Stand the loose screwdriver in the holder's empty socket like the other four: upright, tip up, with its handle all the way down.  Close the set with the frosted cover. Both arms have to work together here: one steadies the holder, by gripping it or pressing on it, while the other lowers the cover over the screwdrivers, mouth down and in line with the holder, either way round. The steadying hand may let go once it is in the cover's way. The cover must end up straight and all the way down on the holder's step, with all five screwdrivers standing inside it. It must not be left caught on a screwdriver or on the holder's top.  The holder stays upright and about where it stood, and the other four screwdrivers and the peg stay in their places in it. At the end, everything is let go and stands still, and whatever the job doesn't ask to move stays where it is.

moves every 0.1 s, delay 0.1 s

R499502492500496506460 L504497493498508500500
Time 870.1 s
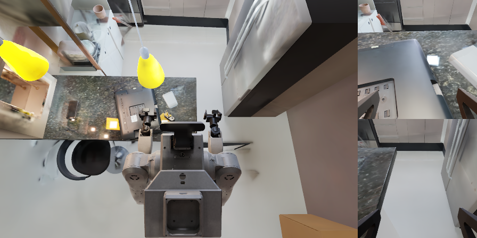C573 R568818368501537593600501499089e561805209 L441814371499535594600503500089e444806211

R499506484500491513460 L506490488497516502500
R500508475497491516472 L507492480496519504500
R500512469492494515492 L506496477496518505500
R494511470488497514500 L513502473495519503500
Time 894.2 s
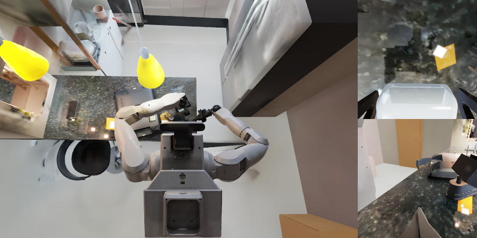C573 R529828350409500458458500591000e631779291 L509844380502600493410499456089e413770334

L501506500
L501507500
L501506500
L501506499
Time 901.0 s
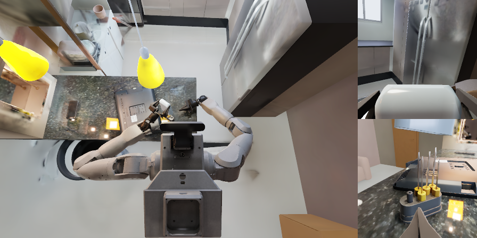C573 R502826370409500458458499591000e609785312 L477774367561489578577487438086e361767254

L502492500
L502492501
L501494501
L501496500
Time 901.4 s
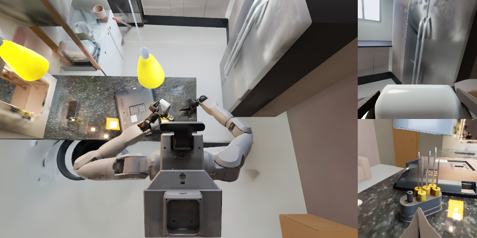C573 R502826370409500458458499591000e609784312 L478774366562489578577487437086e361767254

L500497500
L500498501
R491505494502499494500 L500500501
R481509489505499489500 L500501501
R474508485507499488500 L500502500
R472505486507500489500 L500503500
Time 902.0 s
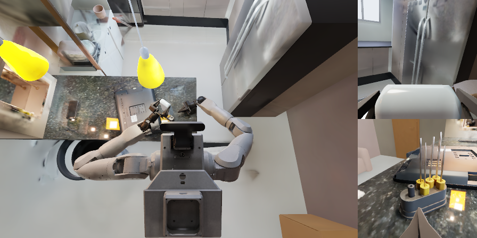C573 R496831367411514458457500590000e609784312 L478773366562488578576487437086e361767254

R473508485505500490500 L500503500
R474511485504499491500 L499504501
R483510490503499496500 L500503500
R491507496e493507497 L500503500
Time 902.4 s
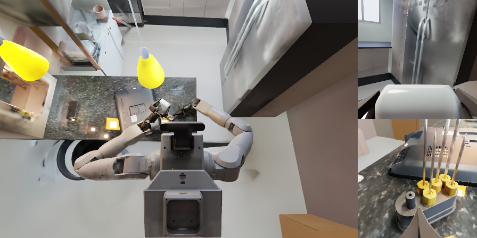C573 R487837361414529459457501590000e609783313 L478774367562488578577488437086e362768254

R498505499 L500503500
R499505501 L500504500
R500504498 L500506499
R499502498 L501507499
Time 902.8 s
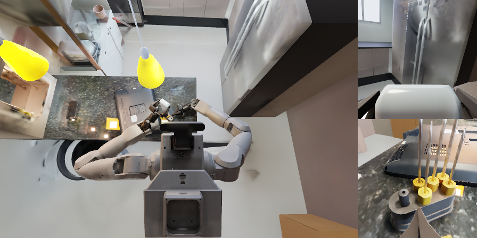C573 R487837363413528460458499591000e607785313 L478775367562488578577488437086e362768254

R498499499 L500510499
R498498499 L500513499
R498499499 L500515500
R498499499 L501517499
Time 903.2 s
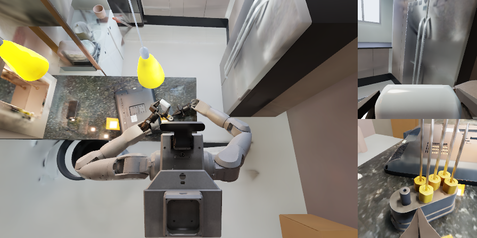C573 R487837363413528460458499591000e607785313 L478778367562487577577488437086e363770254

R498499499 L500518499
L500518499
L500518499
L500518499
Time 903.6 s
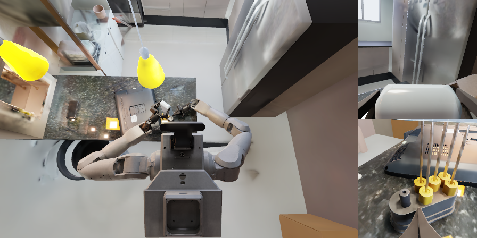C573 R486837362413528460458499591000e607785313 L478785367562487578577488437086e365772252

L500517499
L500517499e508510493
L500514499e507509493
L501514498
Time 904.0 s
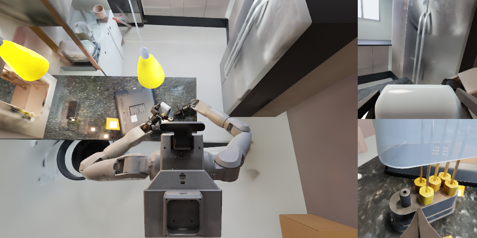C573 R486837362413528460458499591000e607785313 L478791367562488577576488437086e367775251

R500494501 L500509499
R499488502 L500507499
R509489506499500501500 L500505499
R517494509498500503500 L501504499
